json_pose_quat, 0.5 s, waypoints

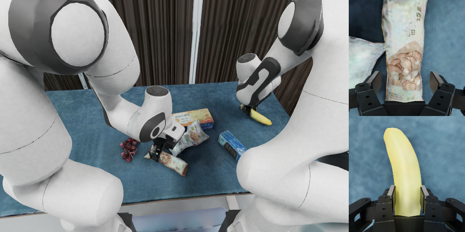R 536 -389 44, 5 -34 -94, -51 80 -32, 31. L 288 62 45, 0 0 -100, -85 52 0, 64. Camera -205 21 749, 71 -1 -70, -2 -100 0
{"right": {"position": [0.536, -0.389, 0.044], "rotation": [0.021, 0.265, -0.948, 0.174], "gripper": 0.031}, "left": {"position": [0.288, 0.062, 0.045], "rotation": [0.001, 0.490, -0.872, 0.000], "gripper": 0.064}}

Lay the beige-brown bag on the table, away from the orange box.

{"right": {"position": [0.534, -0.389, 0.060], "rotation": [0.023, 0.266, -0.947, 0.176], "gripper": 0.075}, "left": {"position": [0.286, 0.062, 0.023], "rotation": [0.000, 0.490, -0.872, 0.000]}}
